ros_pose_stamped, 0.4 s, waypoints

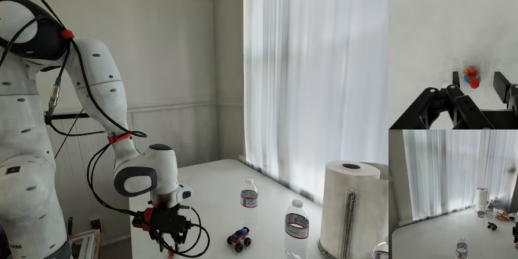R 326 -23 33, 0 -1 -100, -82 58 0, 48. Camera 220 -557 523, 37 91 -19, 92 -38 -6
pose: {position: {x: 0.3257, y: -0.0230, z: 0.0331}, orientation: {x: 0.460, y: -0.888, z: 0.002, w: 0.002}}
gripper: {position: 0.0485}

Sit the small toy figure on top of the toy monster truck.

pose: {position: {x: 0.3313, y: -0.0231, z: 0.0157}, orientation: {x: 0.454, y: -0.891, z: 0.001, w: 0.002}}
gripper: {position: 0.0481}
